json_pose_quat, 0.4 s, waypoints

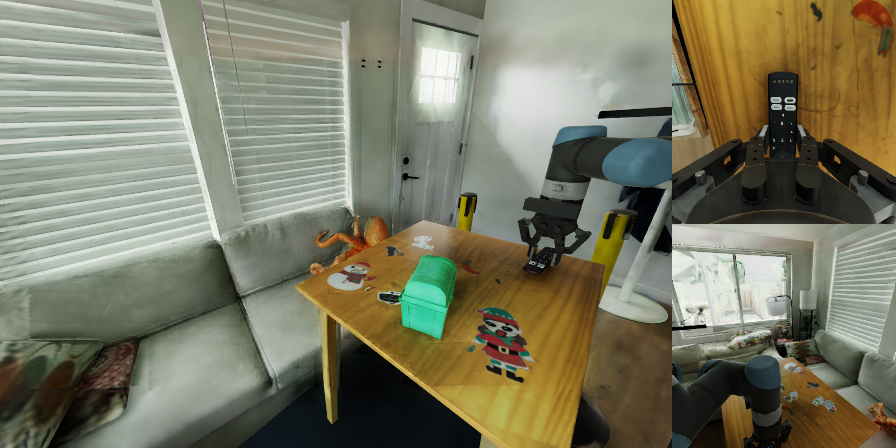R 383 -212 31, 1 -1 -100, 99 -13 1, 34. Camera 342 529 356, 69 -63 -36, -69 -72 -5
{"arm": {"position": [0.383, -0.212, 0.031], "rotation": [0.005, 0.751, 0.660, 0.000], "gripper": 0.034}}

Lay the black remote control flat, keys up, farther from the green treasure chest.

{"arm": {"position": [0.382, -0.213, 0.026], "rotation": [0.003, 0.751, 0.660, 0.001], "gripper": 0.000}}
